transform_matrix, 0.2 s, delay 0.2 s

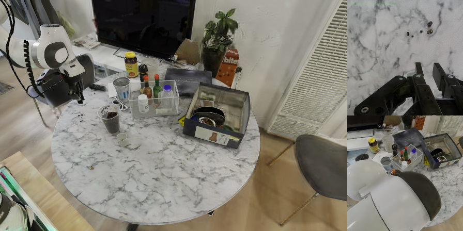R 456 304 123, -2 -3 -100, 77 64 -3, 22. Camera 131 -473 735, 59 41 -70, 59 -81 3
matrix: -0.642 0.767 -0.021 0.456 0.767 0.641 -0.028 0.304 -0.009 -0.034 -0.999 0.123; gripper: 0.022

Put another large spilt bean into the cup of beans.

matrix: -0.391 0.920 0.018 0.458 0.909 0.389 -0.149 0.325 -0.144 -0.042 -0.989 0.086; gripper: 0.027
